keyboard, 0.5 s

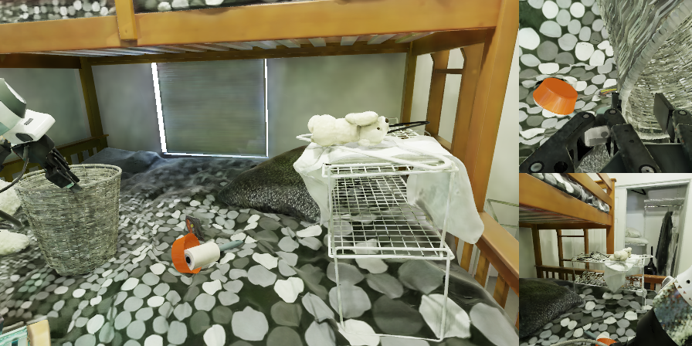R -488 260 774, 26 86 45, -50 -28 82, 37. Camera 560, -1 30 95, 100 4 0

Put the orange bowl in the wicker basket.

> d68 r2 w17 k8 q3 j8 x1
